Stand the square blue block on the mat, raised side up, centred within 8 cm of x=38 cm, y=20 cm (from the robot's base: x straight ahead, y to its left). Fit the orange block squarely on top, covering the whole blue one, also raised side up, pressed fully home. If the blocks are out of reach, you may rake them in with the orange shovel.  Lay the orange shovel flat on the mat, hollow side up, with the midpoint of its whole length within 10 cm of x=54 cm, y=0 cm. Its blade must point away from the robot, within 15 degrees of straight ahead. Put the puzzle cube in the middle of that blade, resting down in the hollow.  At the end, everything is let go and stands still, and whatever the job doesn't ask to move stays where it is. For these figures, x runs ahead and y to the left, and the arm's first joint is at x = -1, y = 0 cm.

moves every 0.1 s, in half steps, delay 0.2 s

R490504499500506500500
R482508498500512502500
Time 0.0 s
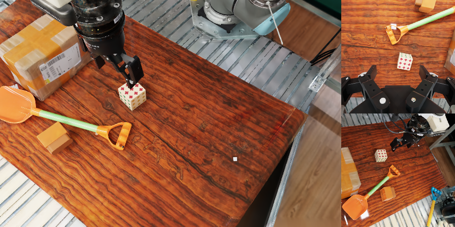C561 R479640347505600502581497441088

R439530497500538502500
R405548496500558502500
R366574494500582502500
R356580490500588504500
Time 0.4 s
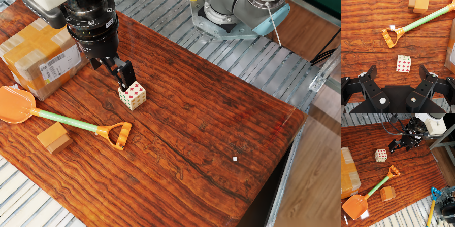C561 R467647347505600502563498422088

R346588491500594504460
R346586493500594504460
R358580493500588504460
R370572494501580506474
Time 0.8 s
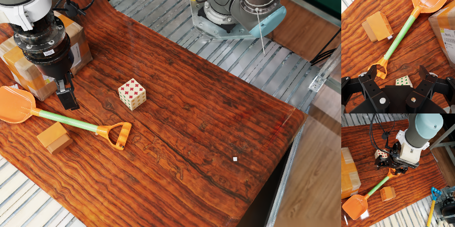C561 R444660345503600500517499401070

R413548497502552504491
R447530498502532502500
R482508498500510500500
R492504501
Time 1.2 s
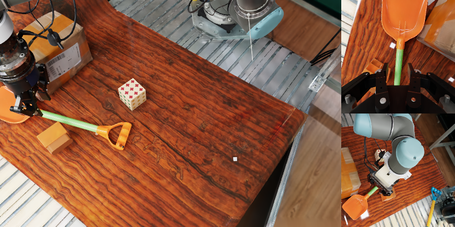C561 R426671344501600500480501402044

hold
hold
R498496500
R498496500
